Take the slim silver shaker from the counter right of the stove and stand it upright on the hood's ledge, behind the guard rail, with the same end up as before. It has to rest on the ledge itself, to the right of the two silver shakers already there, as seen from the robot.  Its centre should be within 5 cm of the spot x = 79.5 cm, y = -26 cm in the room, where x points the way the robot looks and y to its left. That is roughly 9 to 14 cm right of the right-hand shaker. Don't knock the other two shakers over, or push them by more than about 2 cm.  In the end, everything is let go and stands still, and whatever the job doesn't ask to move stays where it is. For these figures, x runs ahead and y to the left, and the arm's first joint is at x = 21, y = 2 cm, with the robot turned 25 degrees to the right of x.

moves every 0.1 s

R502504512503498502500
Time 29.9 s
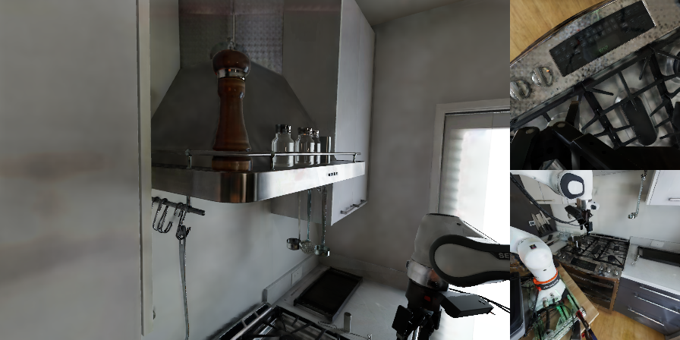C505 R601627398481598494411480459085e673547298

R504509523506497504500
R507514536510495507500
R510518544511494508500
R512520548512493508500
R510515535509494506500
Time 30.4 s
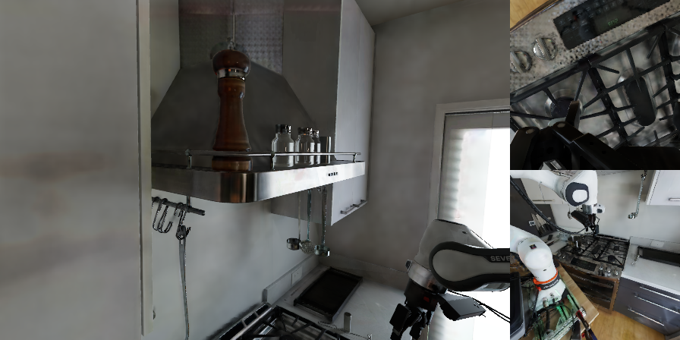C505 R603632410473596504415478453085e673545302

R509515535510494506500
R508515538511494507500
R508516544512493508500
R505513532509494507500
R504514533509494507500
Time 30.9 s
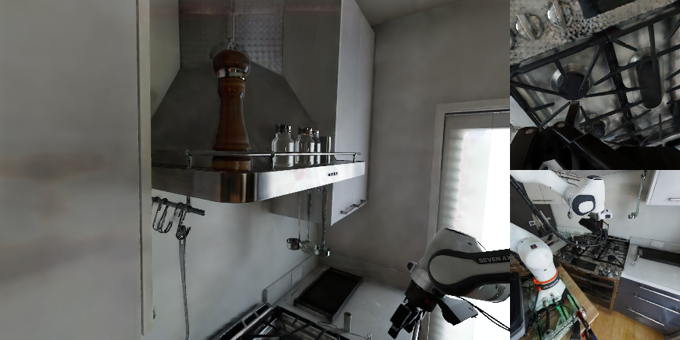C505 R607637423466593513420478445085e673543309

R504514537510494508500
R505516543512493510500
R505513533509495507500
R507515535509495507500
R506514538511494507500
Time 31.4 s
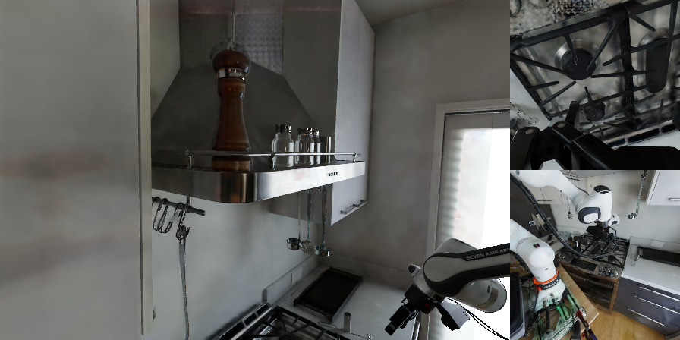C505 R609643434456588520426478437085e674541320

R508515545513493508500
R507511537510495506500
R508512540510495505500
R508512544511495506500
R510514550513494507500
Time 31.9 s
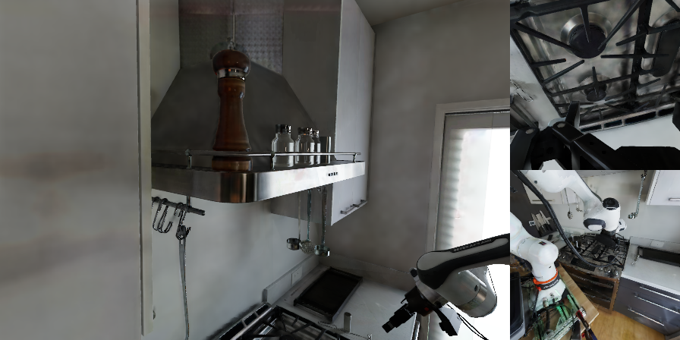C505 R612648446446580527433478429085e676540333

R509510540511496504500
R511511542511496504500
R510511544512495504500
R512514550514494506500
R511509540511496504500
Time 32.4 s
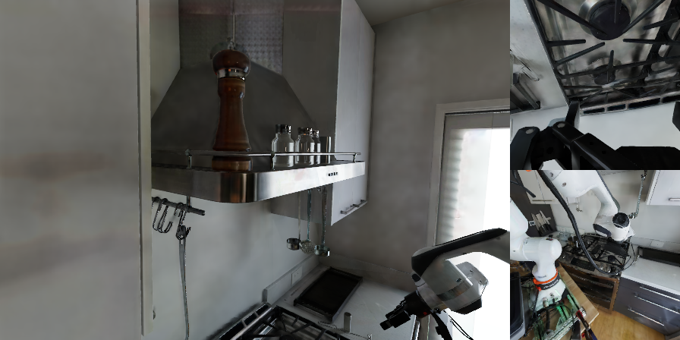C505 R616655459438571532438481423085e675542347

R509507538511495504500e479503532
R506502530509496503500e485502523
R508506535511495504500
R510508541512494505500
R507506533510495506500
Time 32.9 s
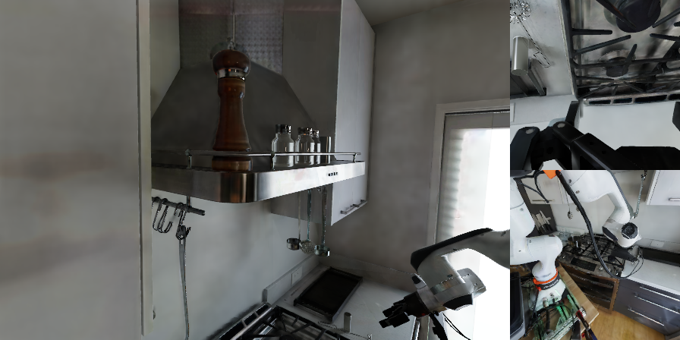C505 R619659470434566536443488419085e675545358

R506508536510495509500
R508513539511494510500
R510517546513494511500
R507515537511495509500e556547533
R508518539511495510500e555554534
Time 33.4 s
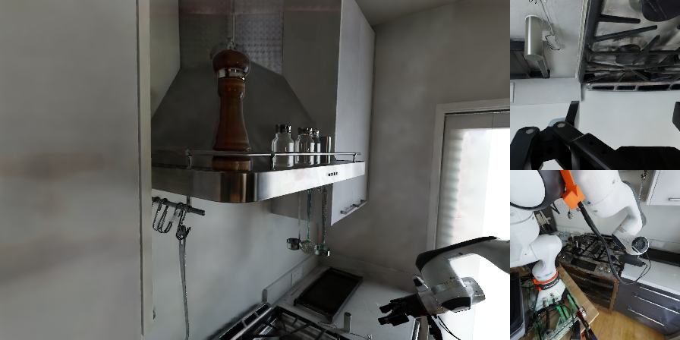C505 R622663481426555538450492414085e689556369

R509521543512495510500
R511523549514494510500
R508519540511495508500
R507521540509496507500
R508522541507497505500
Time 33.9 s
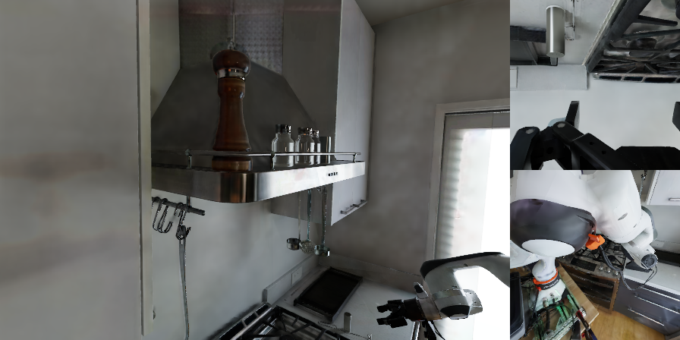C505 R626671493420545540454497411085e701572378

R509524545506497504500
R507517536505497502500
R506521536504498502500
R507524536503498501500e501539525
R508527537502499501500
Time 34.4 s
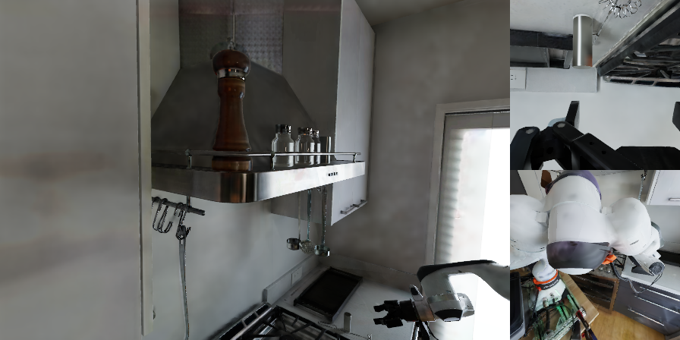C505 R628678504419542540456500410085e702583387

R507523532
R504523527
R501522522
R500520519
R500518517
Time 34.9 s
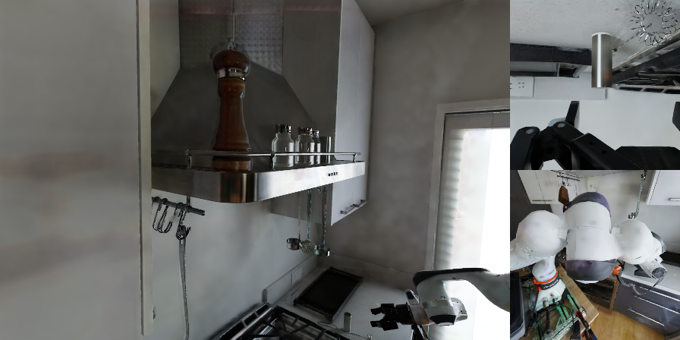C505 R629687511419541541455500411085e701592392

R501515515
R501513513
R502511512
R502510511
R502510510
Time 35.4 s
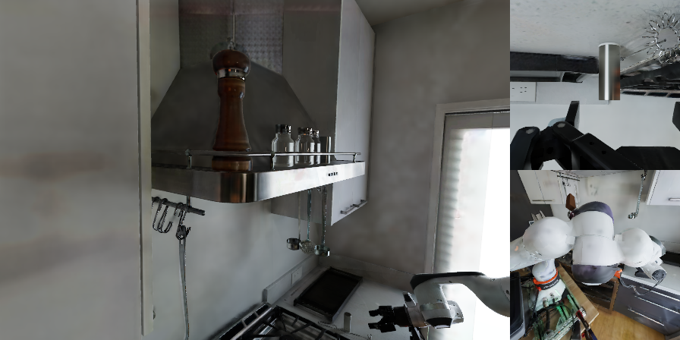C505 R628691514418541541455500411085e700597395

R501510509
R501507508
R502505506
R502503505
R503502504
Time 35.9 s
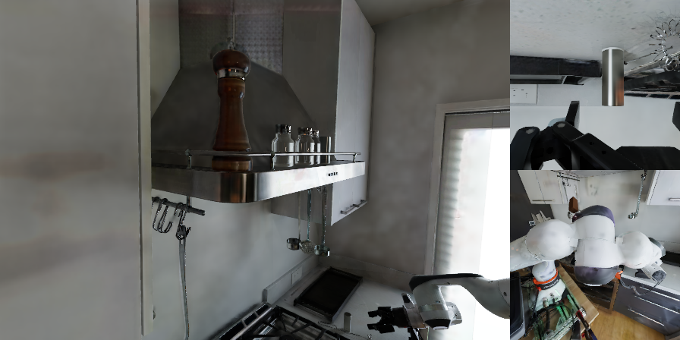C505 R628692515418541541455500411085e699599396

R503502504
R503502503
R502502503
R501501502
hold
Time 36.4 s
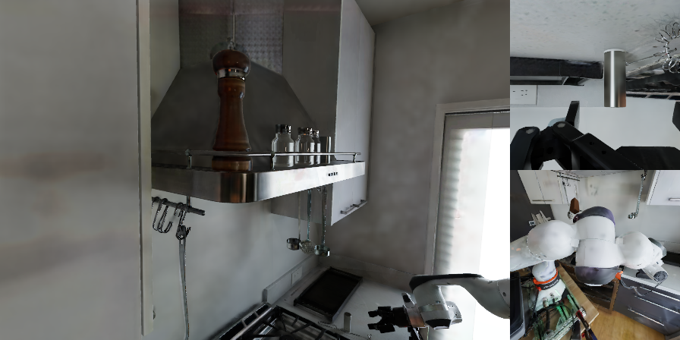C505 R629693516418541540456499410085e699599397

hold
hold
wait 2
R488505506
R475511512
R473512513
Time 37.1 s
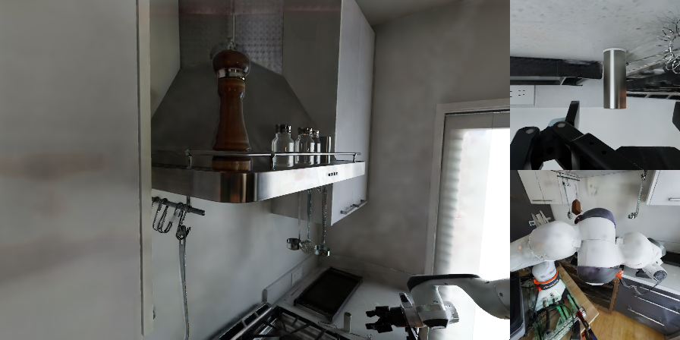C505 R625694517417540539457499410085e697601398

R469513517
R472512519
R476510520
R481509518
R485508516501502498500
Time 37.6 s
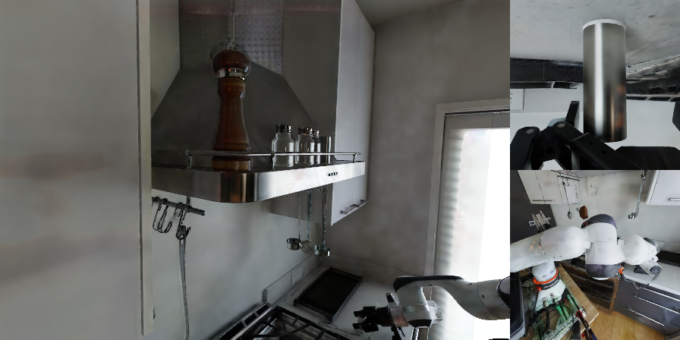C505 R613697521416540538458498409085e691606403

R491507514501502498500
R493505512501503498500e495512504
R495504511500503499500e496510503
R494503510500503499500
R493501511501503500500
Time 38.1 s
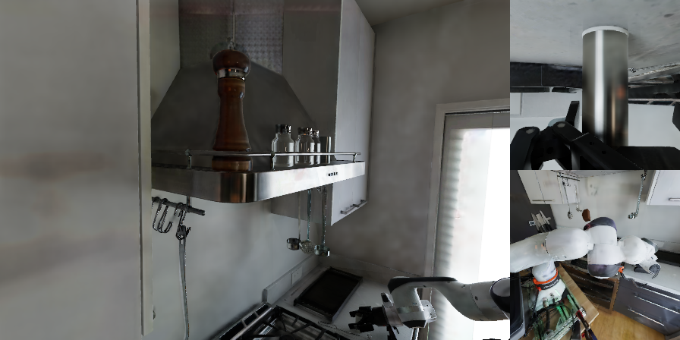C505 R610699524417541537459499409085e688609405

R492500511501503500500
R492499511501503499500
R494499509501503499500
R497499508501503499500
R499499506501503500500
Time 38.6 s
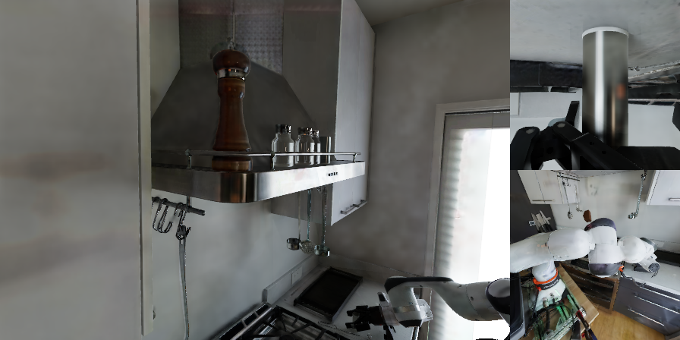C505 R607699525417541537459499409085e686610406

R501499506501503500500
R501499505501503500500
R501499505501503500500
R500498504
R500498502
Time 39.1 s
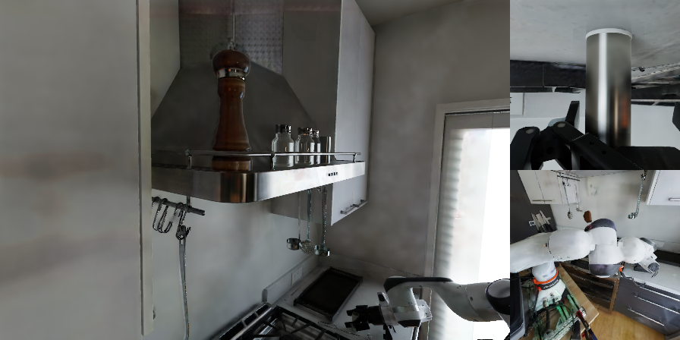C505 R607699526418541539457499410085e686610406

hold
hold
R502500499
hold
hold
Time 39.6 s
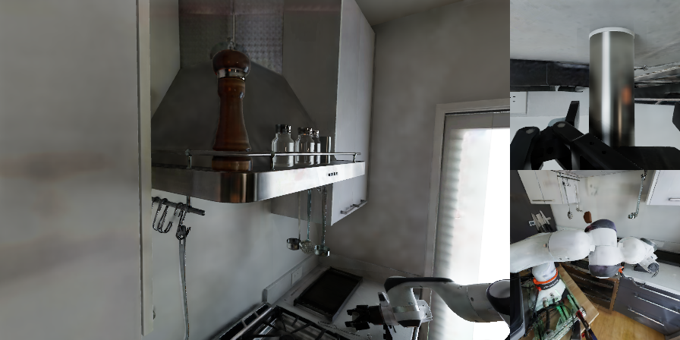C505 R608699527418540540456499410085e686611406

R499500498
R499500498
R499500498
R499500498
R506500501
R512500503
R512499503
R515499503
R515499502
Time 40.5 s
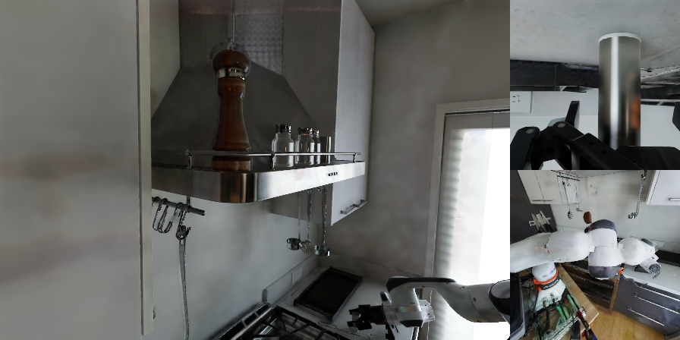C505 R611699527418541541455500411085e687611405

R515499502
R514500502
R513500501
R509501501
R508501500
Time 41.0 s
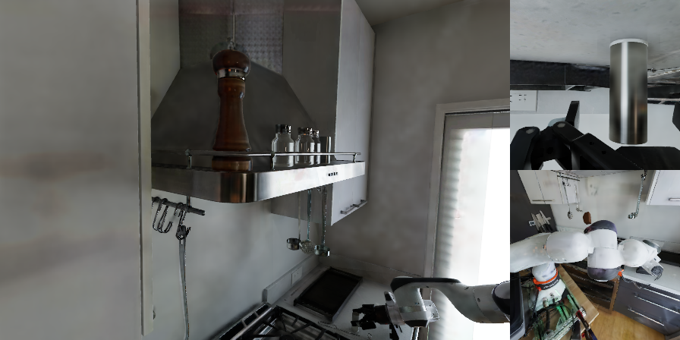C505 R615698528418540541455501411085e689611405

R508501498
R509501498
R507501498
R505501498
R503501498
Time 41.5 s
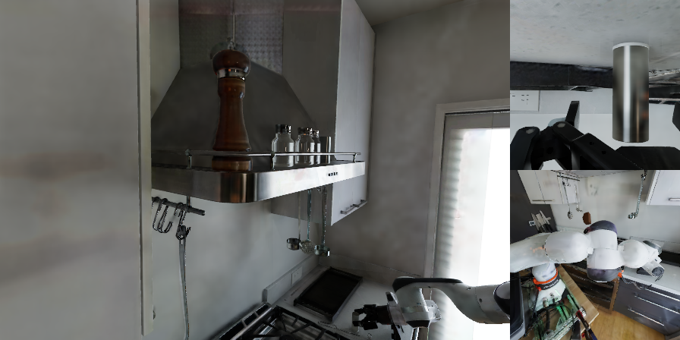C505 R617698528418540541455500411085e690611404

R502501498
R502501498
R502500499
R502499501
hold
